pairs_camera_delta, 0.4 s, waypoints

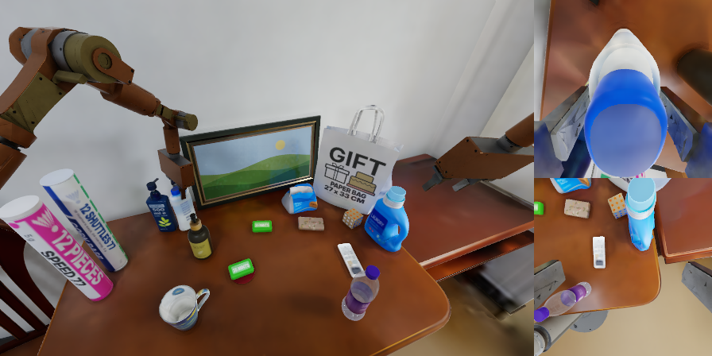R 448 21 553, -16 56 81, 98 2 18, 84. L -325 55 811, -9 85 52, 73 41 -55, 43. Base. Camera 716, 0 -79 -61

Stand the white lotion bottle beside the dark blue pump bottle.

R: position x=+0 y=-1 z=-1 rotation rx=+0.2 ry=+0.0 rz=-0.2 grip=-1 | L: position x=-1 y=+4 z=+2 rotation rx=+0.1 ry=+0.4 rz=-0.1 grip=-11 | base forward=+0 left=+0 turn_left=+0.0
